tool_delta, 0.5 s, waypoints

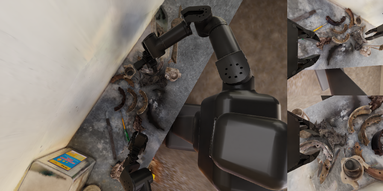R 60 1007 356, 12 97 -19, -55 22 80, 64. L -21 913 -116, 20 88 43, 91 0 -42, 51. Camera 1087, 0 99 16, 100 0 0

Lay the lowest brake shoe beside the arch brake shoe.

R479515508507502517501 L500500500500500500501
